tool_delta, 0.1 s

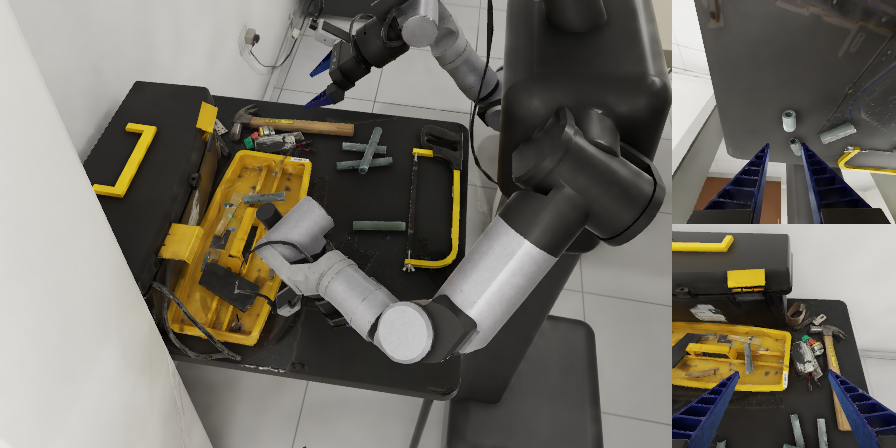R -48 818 1025, -78 62 6, 8 0 100, 103. L 46 1007 586, 35 94 4, -10 -1 100, 39. Camera 1080, 1 78 63, 100 -1 0

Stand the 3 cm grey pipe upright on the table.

L498499512500494498499
